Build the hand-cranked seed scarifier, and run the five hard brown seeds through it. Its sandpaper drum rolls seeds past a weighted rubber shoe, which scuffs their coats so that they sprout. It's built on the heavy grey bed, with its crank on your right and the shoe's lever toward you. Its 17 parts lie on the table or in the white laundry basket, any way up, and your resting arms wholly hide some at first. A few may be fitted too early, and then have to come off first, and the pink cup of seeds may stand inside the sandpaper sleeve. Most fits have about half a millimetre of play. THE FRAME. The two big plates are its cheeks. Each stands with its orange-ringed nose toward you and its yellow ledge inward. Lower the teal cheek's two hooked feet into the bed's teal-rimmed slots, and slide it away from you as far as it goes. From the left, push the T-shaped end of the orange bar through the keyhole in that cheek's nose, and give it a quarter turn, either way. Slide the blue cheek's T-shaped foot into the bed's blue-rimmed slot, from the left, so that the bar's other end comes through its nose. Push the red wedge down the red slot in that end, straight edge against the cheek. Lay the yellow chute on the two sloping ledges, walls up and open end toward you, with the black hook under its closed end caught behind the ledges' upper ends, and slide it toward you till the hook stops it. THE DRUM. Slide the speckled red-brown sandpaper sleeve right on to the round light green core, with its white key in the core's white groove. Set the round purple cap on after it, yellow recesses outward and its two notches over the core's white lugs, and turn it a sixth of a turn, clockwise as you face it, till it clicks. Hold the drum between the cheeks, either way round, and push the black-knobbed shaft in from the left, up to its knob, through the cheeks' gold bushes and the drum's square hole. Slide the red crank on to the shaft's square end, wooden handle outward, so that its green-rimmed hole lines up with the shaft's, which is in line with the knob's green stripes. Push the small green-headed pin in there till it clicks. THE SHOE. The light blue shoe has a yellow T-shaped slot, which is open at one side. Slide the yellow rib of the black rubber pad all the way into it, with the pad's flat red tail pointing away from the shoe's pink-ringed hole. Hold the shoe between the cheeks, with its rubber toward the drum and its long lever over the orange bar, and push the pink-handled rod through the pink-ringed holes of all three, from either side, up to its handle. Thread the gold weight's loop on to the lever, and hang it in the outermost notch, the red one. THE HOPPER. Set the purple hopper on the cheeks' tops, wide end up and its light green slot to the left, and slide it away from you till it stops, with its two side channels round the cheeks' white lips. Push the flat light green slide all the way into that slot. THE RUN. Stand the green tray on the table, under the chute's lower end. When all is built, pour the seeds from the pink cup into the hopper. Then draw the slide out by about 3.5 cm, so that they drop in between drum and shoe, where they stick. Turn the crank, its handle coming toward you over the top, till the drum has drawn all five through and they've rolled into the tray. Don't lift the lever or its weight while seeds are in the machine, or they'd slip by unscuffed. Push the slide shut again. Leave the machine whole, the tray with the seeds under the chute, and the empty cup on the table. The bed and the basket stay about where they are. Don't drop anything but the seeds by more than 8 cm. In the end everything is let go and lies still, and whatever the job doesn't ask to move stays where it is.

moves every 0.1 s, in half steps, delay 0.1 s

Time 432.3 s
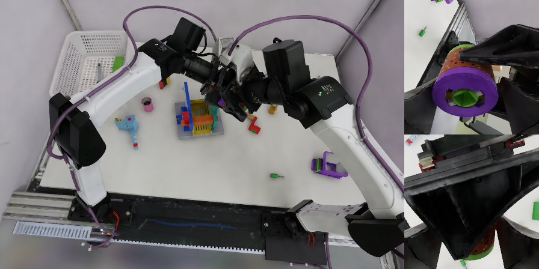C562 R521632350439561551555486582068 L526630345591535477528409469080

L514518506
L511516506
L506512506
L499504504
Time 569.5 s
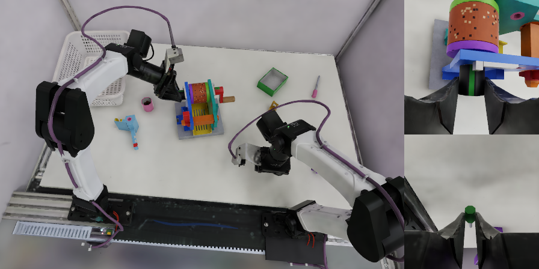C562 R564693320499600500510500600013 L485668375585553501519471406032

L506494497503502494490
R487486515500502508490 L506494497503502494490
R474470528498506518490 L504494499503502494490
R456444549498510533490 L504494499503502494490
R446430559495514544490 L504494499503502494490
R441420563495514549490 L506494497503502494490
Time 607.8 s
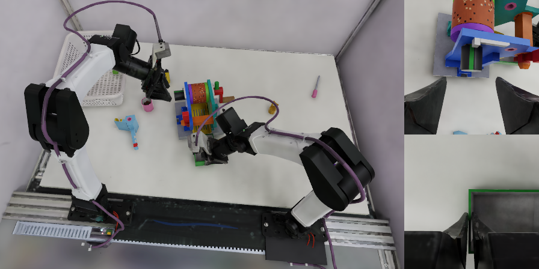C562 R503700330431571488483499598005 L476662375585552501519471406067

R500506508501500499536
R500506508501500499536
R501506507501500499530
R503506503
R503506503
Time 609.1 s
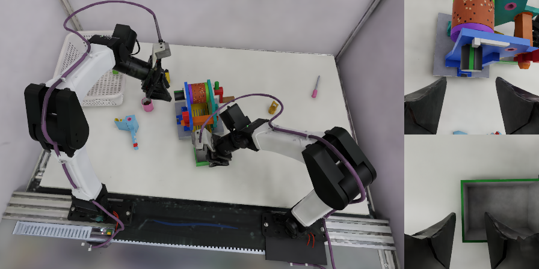C562 R508697334431572491484498599040 L476662375585552501519471406067

R543446489
R536458482496494499500
R524474476496494499500
R514482478494494500500
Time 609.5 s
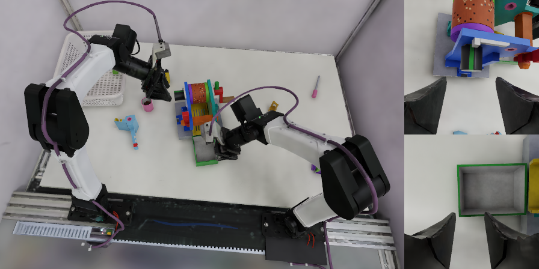C562 R513691335431572491484497599040 L476662375585552501519471406067

R507486482
R504488484
R502486487
R502486487
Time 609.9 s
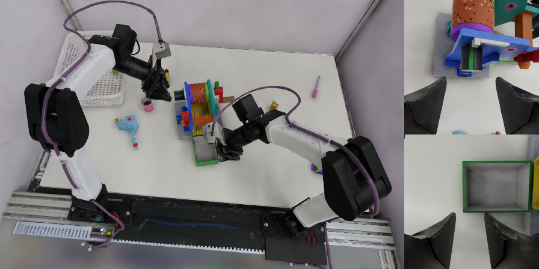C562 R514691334431572489483498598040 L476662375585552501519471406067

R502488490
R500488494
R500494497
hold
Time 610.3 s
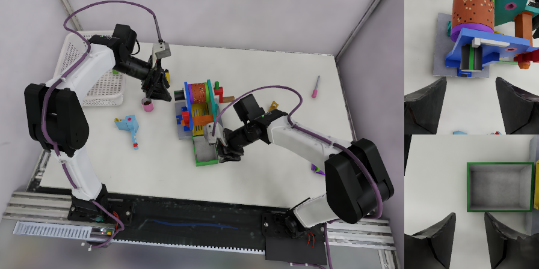C562 R514689333430571488482499598040 L476662375585552501519471406067

hold
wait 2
R501480510504508504505 L497504491501492504500
R504458518507512510505 L493508482503482509500
R508432528513520516528 L485512473504470513500
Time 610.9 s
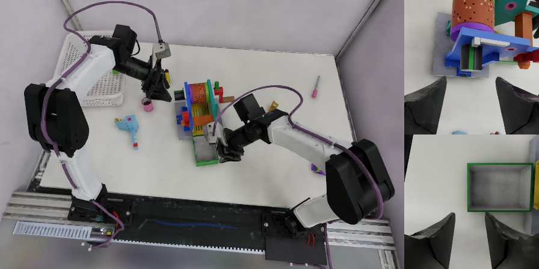C562 R515687333430570490483497599044 L475664373585553502522469407067

R510416535514526520525 L480504477510462513500
R505426531511524517517 L482500493514464511500
R503424534511526520517 L480506500514458509496
R502424537511528520516 L477514500514452509500
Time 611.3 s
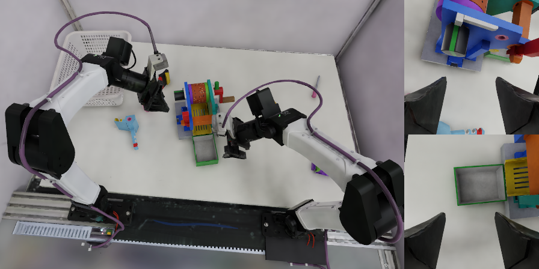C562 R517675337423564504494488599074 L473665366580558515536473411067

R504438533508524517511 L480516503510458507500
R504430538510524518500 L483506506513456507500
R504424541511526520500 L482502513516456504500
R504426541511526520500 L482512504511458506500
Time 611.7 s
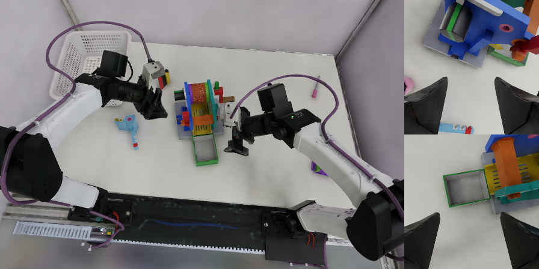C562 R518665341420557515506483598084 L471668361574560530553477418064

R505416542515528521500 L476510498513452504494
R505408545517530523500 L473506501515448507494
R505426542513526518500 L477508505514454506500
R505432542514526517500 L474506505514450506500
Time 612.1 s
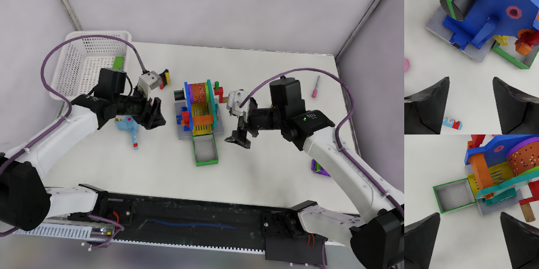C562 R520653345416548527518477596084 L468671355565562544567481428059

R507438544513526516500 L469510505514444506500
R508444543511526514500 L463520494511436506500
R511442543513524513500 L460516491511434506500
R508456537510520510500 L456514495514430506500
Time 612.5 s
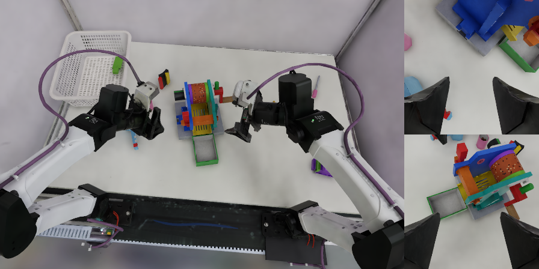C562 R520646347416541534526476593084 L466675350552563558581486443059

R505470531508516506500 L452516494514426506500
R504482527506514503500 L451520490513424507500
R504488527504514501500 L446520488510424507500
R505488526504512501500 L441526485506422509500
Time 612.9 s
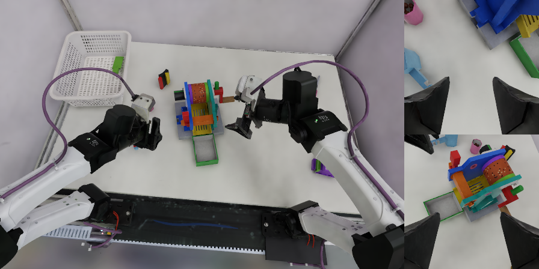C562 R521644348416539537529475593084 L463678345534562571593490464059

R504488524506512503500 L434536478500420508500
R503490523504510501500 L432538474501420510500
R503494517504508501500 L430536471503420511500
R501498510 L428526472511422514500
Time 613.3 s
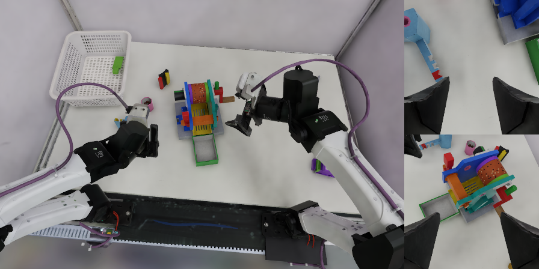C562 R521642351417537541533474591084 L459683339511564576599492492059

R500502506 L425516475518424519500
R499506501 L428500492531434517500
R499506499 L433482512542442515500
R500508497 L449472533541458507500
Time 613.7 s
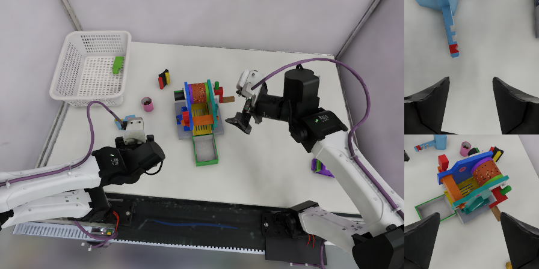C562 R521642352417537543535473590084 L452689333486563576599502517059

R499508496 L459474541535470505500
R499508496 L469482539525480506500
R500506497 L473490538520486506500
R499506496 L478492532518490507500
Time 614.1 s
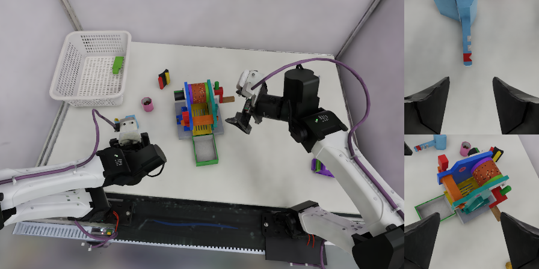C562 R521642352417537543535473590084 L449688337478557580596499527059

R499506496 L480494531517492509500
R499506496 L483494531514494509500
R500506497 L481494530514494509500
R500506497 L483492525513494510500
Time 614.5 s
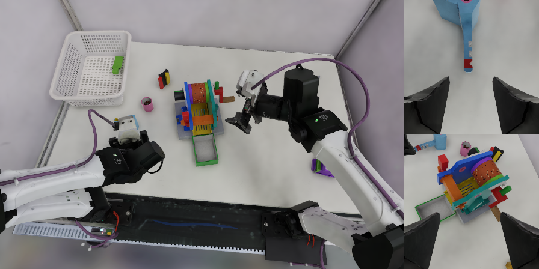C562 R521642352418537543535473590084 L448688339477555580596499528059

R500506497 L487492518511496509500
R500506497 L487490515511496509500
R500506497 L486492514510494507500
R500506497 L484494513508494509500
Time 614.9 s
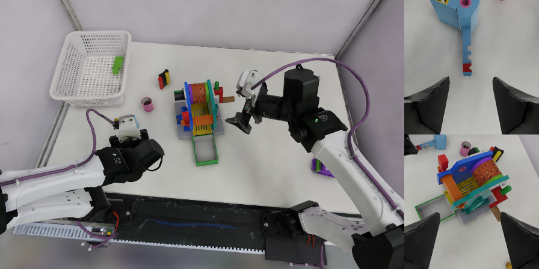C562 R521642352418537543535473590084 L448689340478554581596498527059

R500506497 L483492511508494509500
R500504497 L486494508507494507500
L491496506506496506500
L494498503
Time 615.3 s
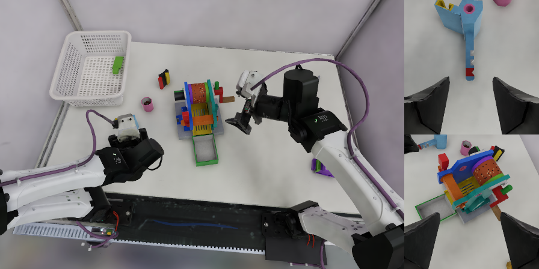C562 R521642352418537543535473590084 L447688342474551582596500529059

hold
hold
hold
hold
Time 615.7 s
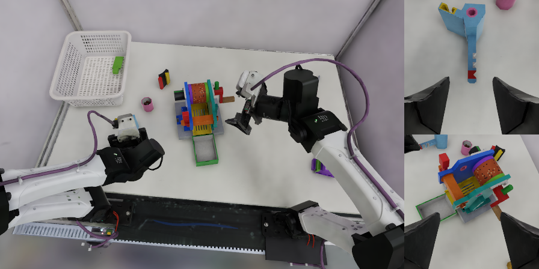C562 R521643352417537542534473590084 L446688342473550583595501530059

L497508508499500499481
L496514518500500500481
L493520530500500500486
L500522534
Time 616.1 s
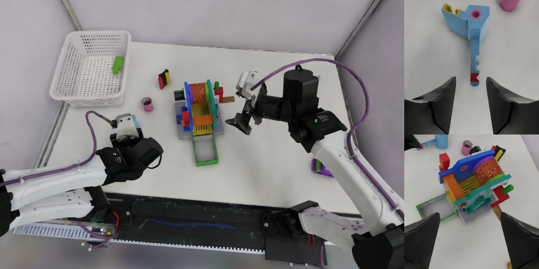C562 R521643351417537542534474590084 L443689344470549582594503533040

L505522537499508496500
L512522538499510493500
L515522541499512493500
L517522543500512492500
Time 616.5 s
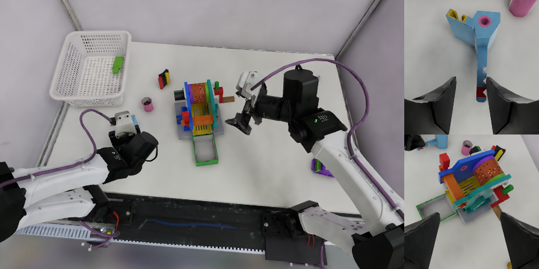C562 R521643351417537542534474590084 L440693348468548581594504535040

L517520543500512492500
L517518543500512492500
L521512544502512490500
L521512541502512490500
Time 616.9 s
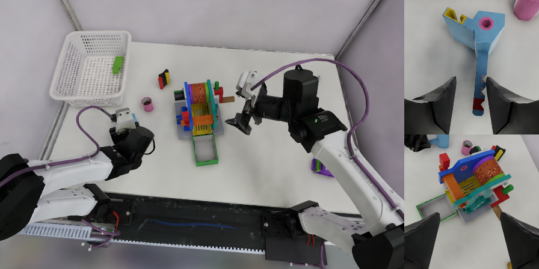C562 R521643351417537542534474590084 L439697353468549581594505535040

L521508536502512490500
L521506530502512490500
L522502523503512492500
L522500514503510492500
